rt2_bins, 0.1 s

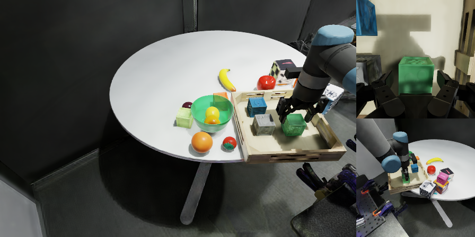R 422 23 55, 0 0 -100, -45 -89 0, 73. Camera 142 553 587, 65 -26 -71, -44 -89 -8

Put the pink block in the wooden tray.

0 134 117 139 128 127 135 36
